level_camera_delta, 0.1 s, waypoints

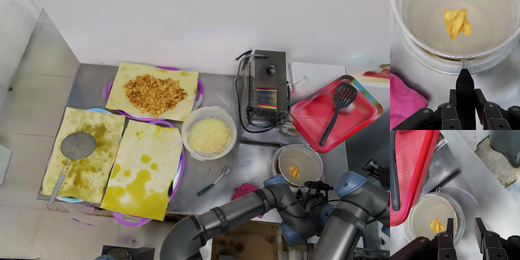R 607 906 206, 7 92 39, 74 21 -64, 27. L 447 1149 146, 6 94 33, 98 0 -18, 24. Camera 1307, 0 93 37, 100 0 0

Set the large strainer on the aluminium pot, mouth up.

R500500500500500500499 L500506501500500500476
